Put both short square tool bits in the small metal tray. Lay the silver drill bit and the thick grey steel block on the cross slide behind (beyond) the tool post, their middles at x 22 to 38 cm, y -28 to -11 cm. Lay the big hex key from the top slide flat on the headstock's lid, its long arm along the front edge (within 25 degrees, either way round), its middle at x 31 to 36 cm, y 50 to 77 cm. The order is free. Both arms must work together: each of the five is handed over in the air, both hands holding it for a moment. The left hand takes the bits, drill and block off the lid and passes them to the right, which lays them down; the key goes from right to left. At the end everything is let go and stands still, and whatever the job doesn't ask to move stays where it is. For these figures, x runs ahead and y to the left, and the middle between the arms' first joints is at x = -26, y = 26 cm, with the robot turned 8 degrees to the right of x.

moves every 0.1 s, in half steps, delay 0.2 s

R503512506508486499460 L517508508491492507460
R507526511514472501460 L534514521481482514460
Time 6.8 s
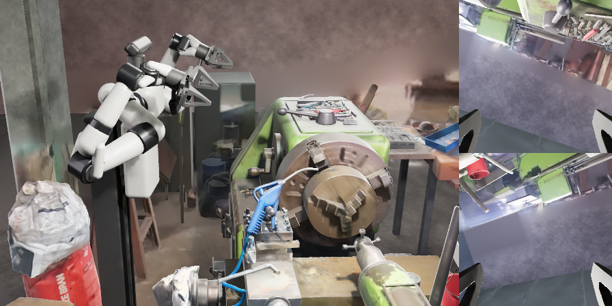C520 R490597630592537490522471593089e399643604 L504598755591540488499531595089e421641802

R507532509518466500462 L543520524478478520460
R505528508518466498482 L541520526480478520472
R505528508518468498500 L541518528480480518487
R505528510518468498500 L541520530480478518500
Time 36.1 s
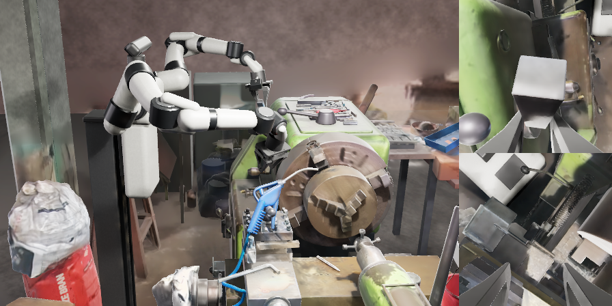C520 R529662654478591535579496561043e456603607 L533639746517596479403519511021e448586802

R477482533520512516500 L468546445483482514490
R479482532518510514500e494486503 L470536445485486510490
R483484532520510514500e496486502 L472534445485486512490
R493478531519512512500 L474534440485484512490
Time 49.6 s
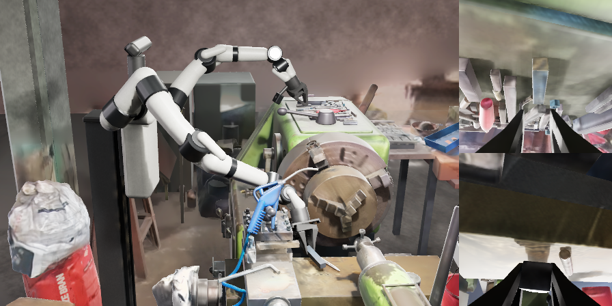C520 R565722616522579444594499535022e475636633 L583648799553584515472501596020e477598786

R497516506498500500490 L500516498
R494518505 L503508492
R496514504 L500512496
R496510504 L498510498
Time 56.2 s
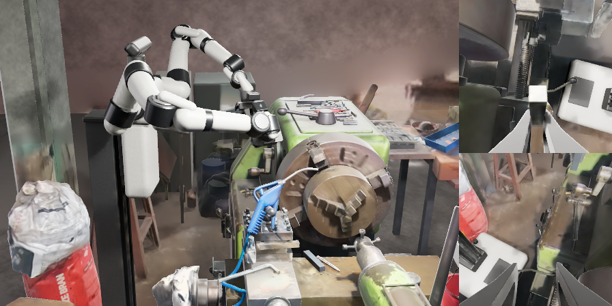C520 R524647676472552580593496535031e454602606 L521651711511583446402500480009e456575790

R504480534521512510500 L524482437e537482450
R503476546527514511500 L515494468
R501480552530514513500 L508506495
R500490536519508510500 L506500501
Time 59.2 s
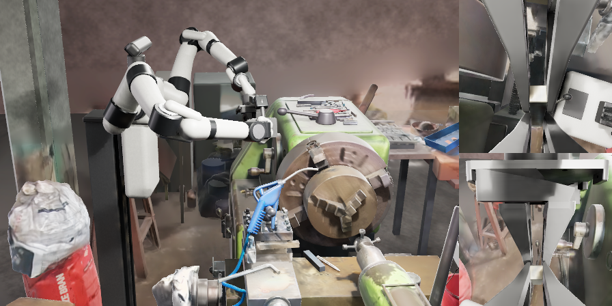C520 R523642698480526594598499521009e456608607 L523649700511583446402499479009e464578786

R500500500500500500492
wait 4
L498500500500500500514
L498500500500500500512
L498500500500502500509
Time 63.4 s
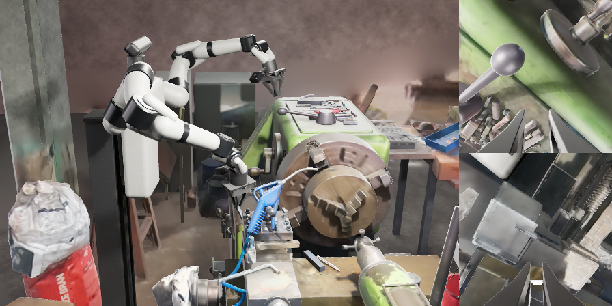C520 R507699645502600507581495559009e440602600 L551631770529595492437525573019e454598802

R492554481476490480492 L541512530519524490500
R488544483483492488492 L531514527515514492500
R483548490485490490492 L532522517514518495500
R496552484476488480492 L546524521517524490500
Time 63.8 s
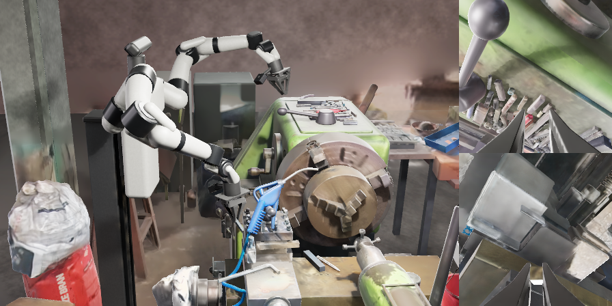C520 R502710641508599494577497564009e440607600 L558631775534594498448521583019e459594798

R497540488482492486492 L536520516515516492500
R483550494485490492492 L535524508515518494500
R495556476476488480492 L550524515517526490500
R498542482482492486492 L537524512513518493500
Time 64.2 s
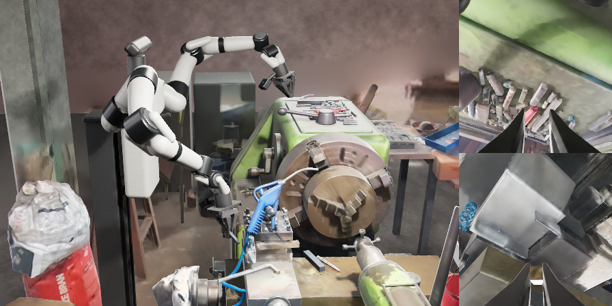C520 R502719639520596481571499570009e441612601 L566635779541591502462516591019e465593794

R486524501496496498492e498524498 L533532509514518495500
R508500499e494510497 L543526510515522490500
R512492497 L539524510513518493500
R502496500 L526528501510514497500
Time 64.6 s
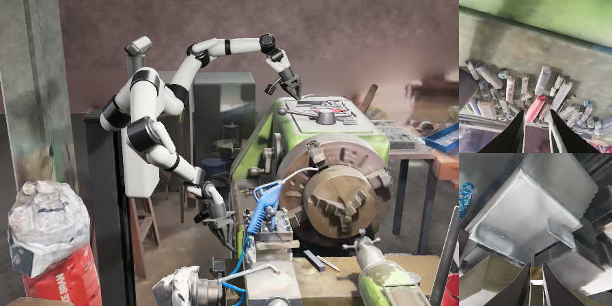C520 R500725637527593475568500573009e442617601 L576638783549587505477508597019e471595790

L522526502508510497500
L520520500506508497500
L518516500504506498500
L516512500504504498500
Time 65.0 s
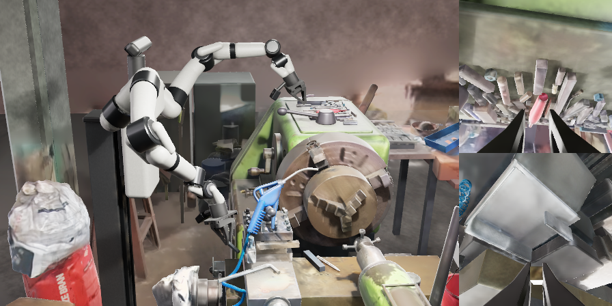C520 R501725637527593475568500573009e442617601 L580643784552585505485503599019e475597787

L514512503504504500500
L512514503504504500500e511490487
L511516505504504500500e507488489
L510510501504504498500
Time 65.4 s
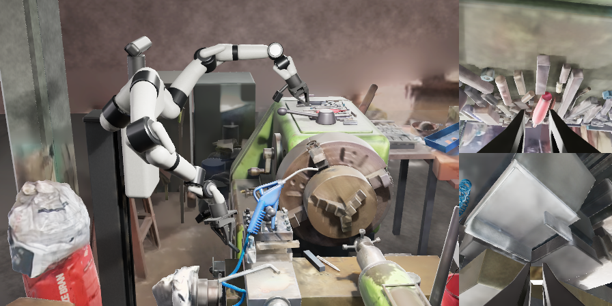C520 R500725637527593475568500573009e442617601 L583645785553584505487502599019e477598785

L509498493
L503500494
L501502494
L501500494
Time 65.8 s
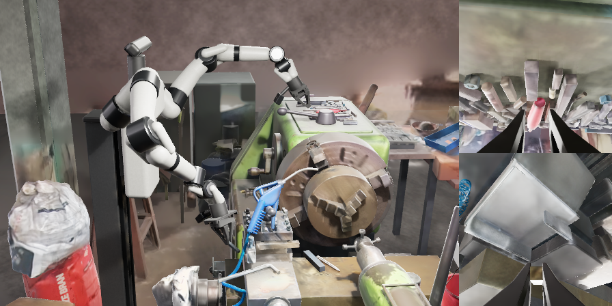C520 R501725637527593475568500573009e442617601 L584647786554584506488500599019e478597784

L501500494
L501500494
L502498498
hold
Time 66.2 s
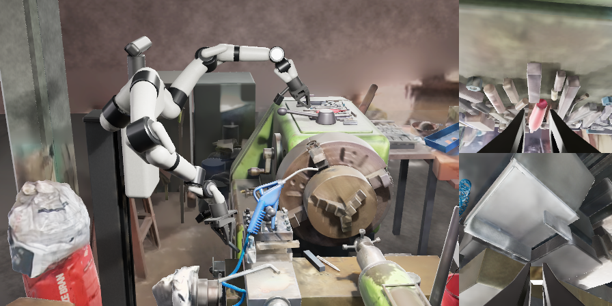C520 R501725637527593475568500573009e442617601 L584647786554584506488500599019e478597784

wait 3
R503514492493496493492 L504506500
R504526483486490485492 L508514499
R498536480486488483492 L508520501
R490542483486488485492 L507524505500500502500
R498542484486490483492 L505526508
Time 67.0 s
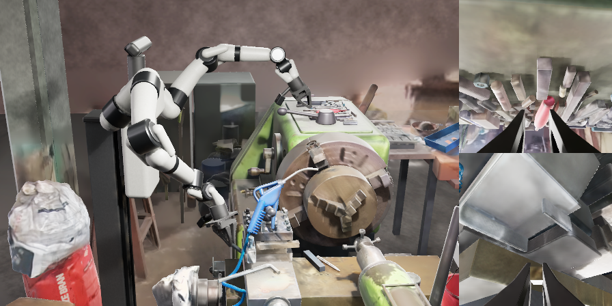C520 R502727634537588470564499577009e442620601 L586647784555583505490500599019e479597782

R501540488488490483492 L503522508e509496489
R495530494493492491492 L501518506e505492491
R494528499498496496492 L500510502
R502526500498498496492 L503502494
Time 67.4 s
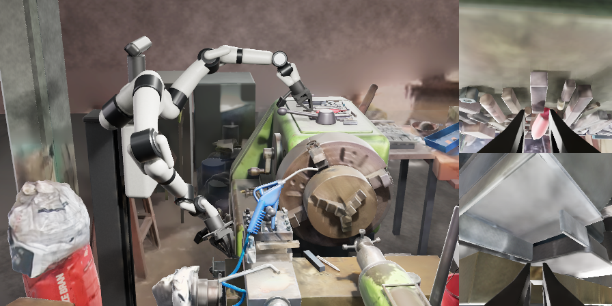C520 R502734630548581465559500581009e443626603 L586652787554584507489499599019e480598781

R500524498 L504504496
R498522500500498498492 L502506500
R502512500 L500506502
R502512500 L498508504
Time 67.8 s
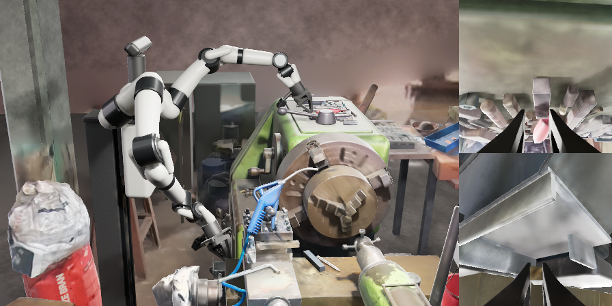C520 R502738630549580465558500581009e444630604 L587651785555584506490499600019e481598780

R506512501 L498510504
R504516500 L500512504
R502514500 L500512504e503494494
R504508500 L498508504e503492494
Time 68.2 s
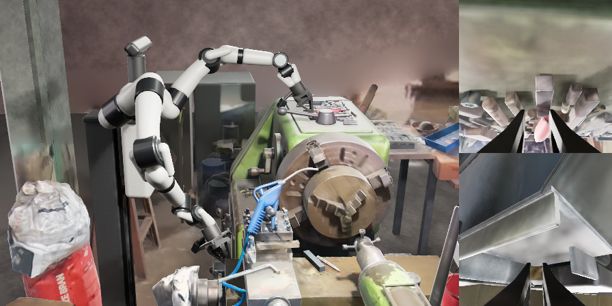C520 R501741630549580465558500582009e444632604 L587652785555584506490499600019e481597780

R506502501
R506500499e494506499 L500498496
R504500500e494506499 L500502496
R498502498
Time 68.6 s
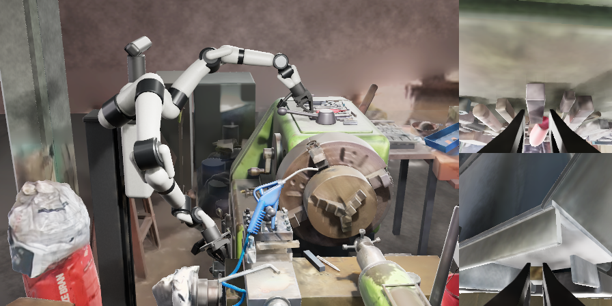C520 R502742631550579465558500582009e444633605 L587653786554584506489500599019e481597779

R496502500
hold
hold
R500500500500500500524 L498500500500500500481
R498502500500500500524 L498500500500500500481
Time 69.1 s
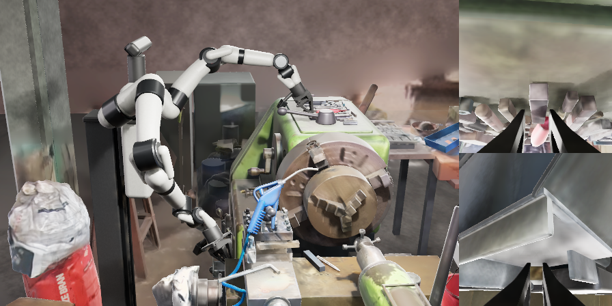C520 R503741630551579465558499581009e443634605 L587653785554584506489500599019e481597779

R498500500500498500519 L500498502500500500492
L500498504500500500492
L500500504500500500492
L500498504
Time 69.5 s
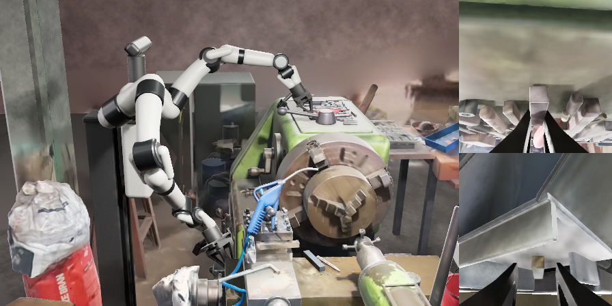C520 R502742630550579464558500581031e443633604 L587653785554584505490500600009e481597779

hold
R502468504 L498470500496494502492
R502438504502502502500 L498442498494490505492
R509418505511508513500 L498406496492486505492
R507420505518514522500 L497388490491484507492
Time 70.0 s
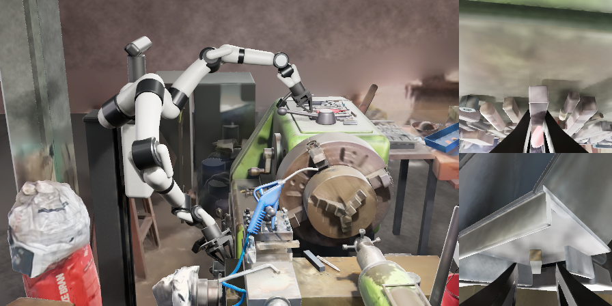C520 R503736632551579467557498582031e442629603 L586649785551586504486504599009e482595777

R511424509523514524500 L470410485487478509492
R517430510523514524500 L448440469485476512492
R509442511523514524500 L429468475481474514492
R505448512520514522500e485472492 L431472493483472510492e426454562
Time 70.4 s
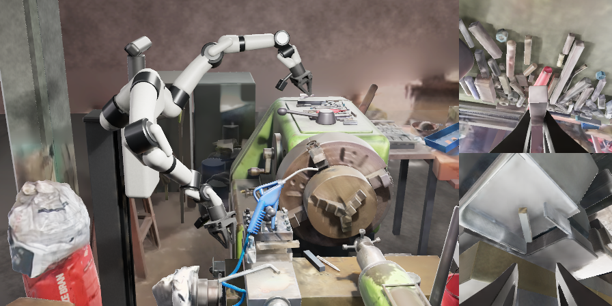C520 R503722636532592477564497576031e440616600 L580633780543590502472512595009e480588775

R503462508514510517500e489484493 L446478488485482508492e443476548
R499468510516510518500 L448484481485484508492
R488470515521510526500 L437488478485478510492
R507464507514510517500 L446486480487482507492
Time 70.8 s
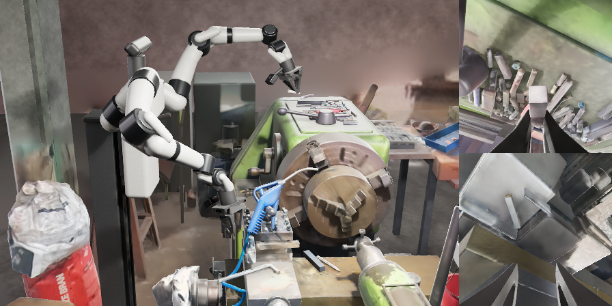C520 R503713639517598489570496571031e438610599 L568630778536593499455518587009e468580784

R519454506516512514500 L451484475487482507492
R508454515522512522500 L444492466483478512492
R509466507514510515500 L457498472489486509492
R513460511516510514500 L462496468489484507492e464496518
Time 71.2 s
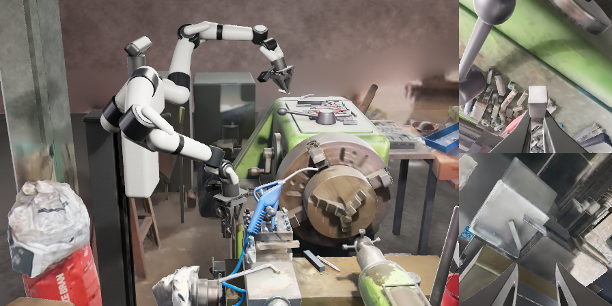C520 R504705645502600504575496566031e438607599 L556630774529596494440523577009e458575789

R509450525526512521500 L453504457483476512492e460492518
R514464515517508512500 L462504464487486509492
R516460518517508510500e506508497 L468502465489484507492
R513450531526512519500 L461508454483476512492
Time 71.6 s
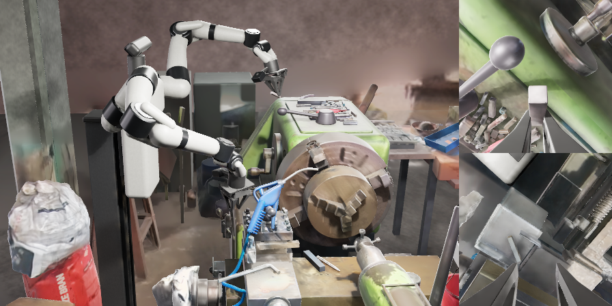C520 R507696647494598516580494560031e439606599 L548631767524596488429525566009e451572791

R510466521518508514500 L468508459489486509492
R510468519517508512500 L476506462489486507492
R516450535526510515500 L469514451483478512492
R518458522519508510500 L471516457487486509492
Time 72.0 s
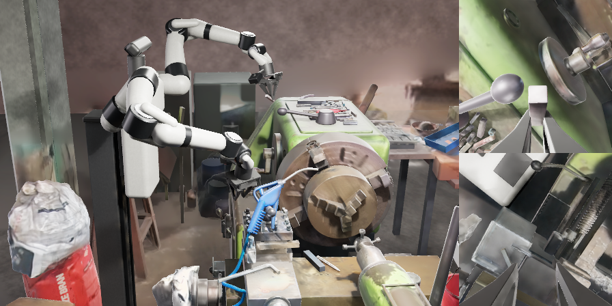C520 R508688653484594532584496555031e441607599 L543633761520597483419526552009e448569791

R519458524519508510500 L478514460489484507492
R518450534528510515500 L475516452485476510492
R519458526521508510500 L473516457489486509492
R517460528521508510500 L478516460489486509492
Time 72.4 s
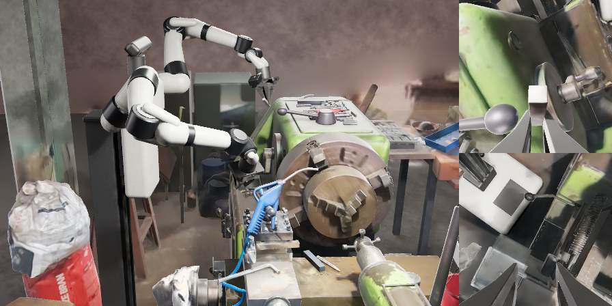C520 R511678659479585548588494548031e443607599 L537637751515595474410524536009e446568790

R518450536528510515500 L479518450485478512492
R519458528521508512500 L477518454489486509492
R519458528521508510500e510518501 L479520456489484509492
R520450534526512515500e510520501 L474526448485478512492
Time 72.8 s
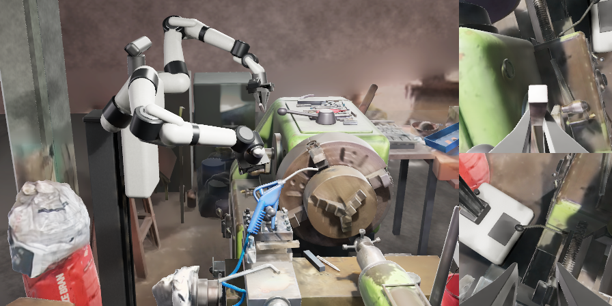C520 R515669666477575562590492543031e445609600 L533640742512594467405521524009e446567790

R515460529521510512500 L473524455489486509492
R514462533522508514500 L477524458487484509492
R520452536528512515500 L476522446483478512492
R519458528521510512500 L475524454487486511492
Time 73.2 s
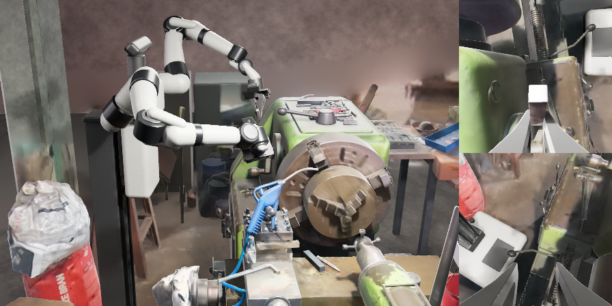C520 R517660672475562574593494536031e447611600 L529644734512591460402516507009e447568790

R517460528521510512500 L477524454489484511492
R524452536528512515500 L476524442485478512492
R521458530521510512500 L473522451487486509492
R517464532519510512500 L481522454491486511491
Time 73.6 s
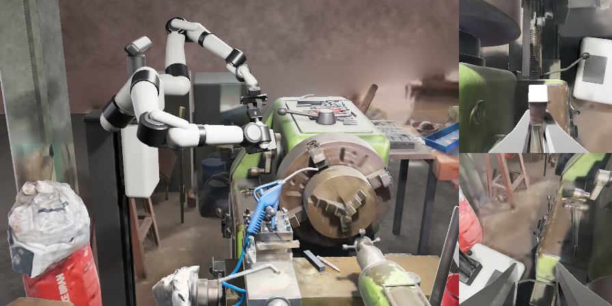C520 R521650679476546586595495530031e449613601 L525647723511587451401508492009e450569789

R518462538523510512500 L486514439489484509492
R517460542523508512500 L484516439491486509492
R511476525513506509500 L487518469495492509492
R503494524507504505500 L493508475e517508494
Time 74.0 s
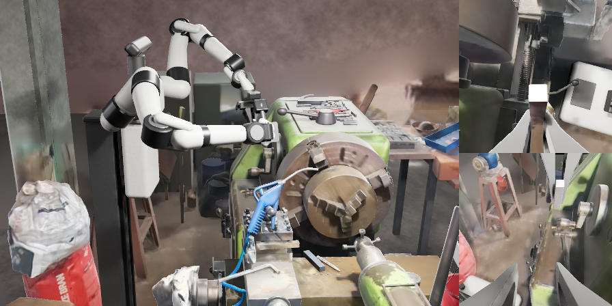C520 R524642687478531593597498524031e452615602 L522650711512583445402501480009e454570787

R499502530504502504500e506522503 L503498470e519506490
R494502537e509524505 L507494469
R495502531 L508498479
R498504520500502504500 L504500481
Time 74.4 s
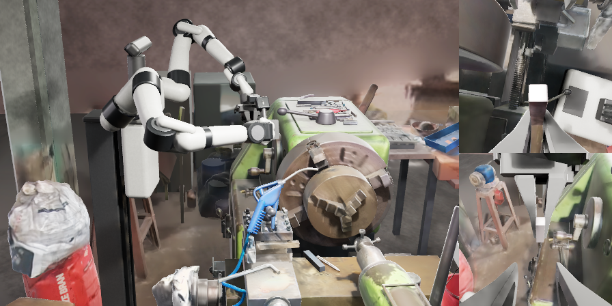C520 R524641692479527594597499522031e453618603 L522650706511583445402499480009e458570784

R498504518 L504498483
R498502518 L502496484e512512501
R498504518502500502500 L504496483e513516505
R496506519 L503500486
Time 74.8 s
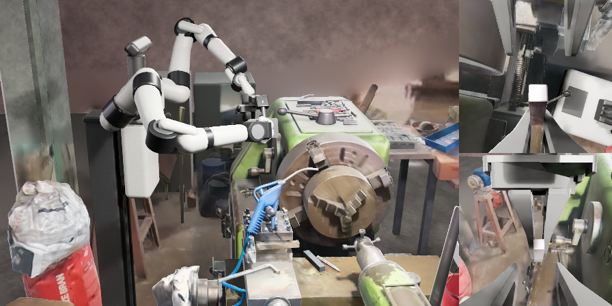C520 R524641695480527594598499521031e454619604 L523649702510583446402500480009e460569782

R496506517 L503498488
R495506511 L501496492
R498506504 L502498496e504508504
R498506502 Le505510506
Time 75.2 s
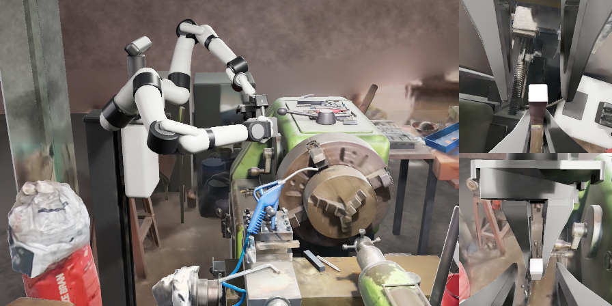C520 R524641697480526595598498521031e455620604 L523649700510583445402499480009e461570781

R498506502
R498506502
R498506502
R498504502
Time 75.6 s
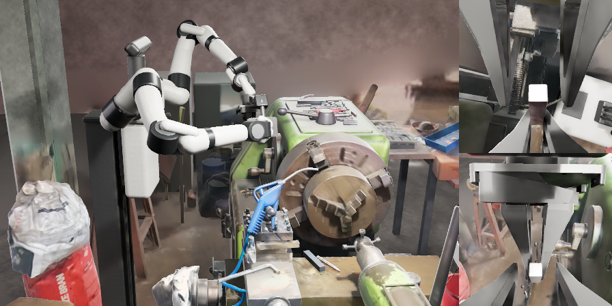C520 R524641697480526595598498521031e455620604 L523649700510583446402499480009e462571781

hold
hold
hold
R500500500500500502469
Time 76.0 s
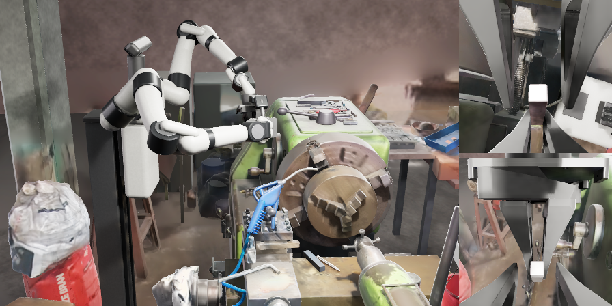C520 R523642698480526594598499521031e455620605 L523649700510583445402499480009e462571782

R500500500500500500469
R500500500500500500484
R500498500500500500492
R500498500500500500492
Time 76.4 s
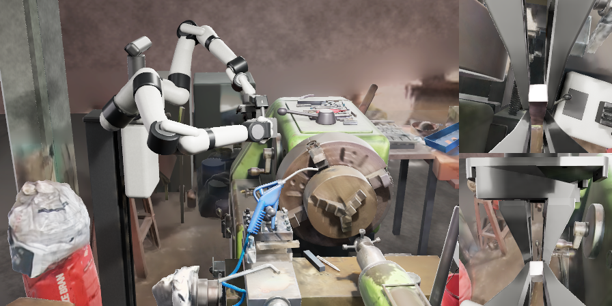C520 R523642698480526594598500521009e455620605 L523649700510583445402499480009e462571782

R500498500500500500492
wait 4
L500500500500500500526
L500500500500500500526
L500500500500500500520
hold
hold
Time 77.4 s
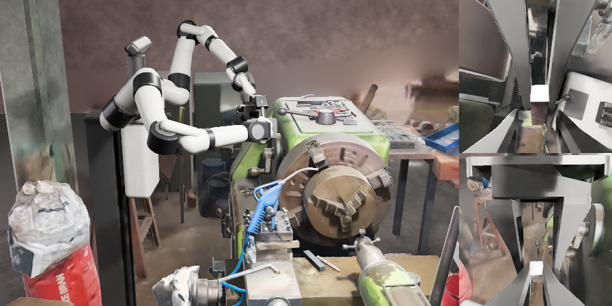C520 R523642698480526594598500521009e455620605 L523649700511583445402499480032e462571782

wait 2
R503500472498500498492 L493510529
R504500441494500499492 L488516556
R500518426481502496492 L504512560502490500500
R498526428473504491492 L527492545501482494500e486536538
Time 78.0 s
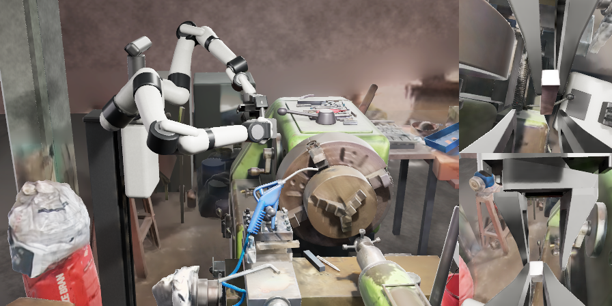C520 R522643694478528593597502523009e453619604 L523651706512583446402500478032e460574786

R494526444475500493492 L532486535501484490500e491532529
R487526451475498493492 L549484525499480490500
R482538448471498491492 L559484522501474490500
R485532453475500493492e475486489 L548486519503478492500
